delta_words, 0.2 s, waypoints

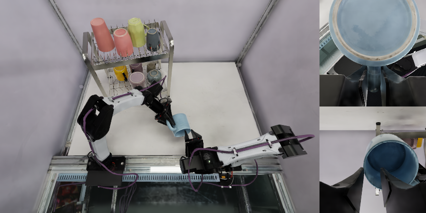R 131 717 252, -17 61 77, -98 -2 -20, 30. L 47 688 292, 77 44 -46, 60 -76 26, 17. Camera 848, -2 87 50, 100 2 0

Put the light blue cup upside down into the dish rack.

R right 14 up 6 near 36 tipnear 1 cw 3 tipleft 1 open 41 L left 25 up 6 away 11 tipaway 14 ccw 1 tipleft 1 close 17
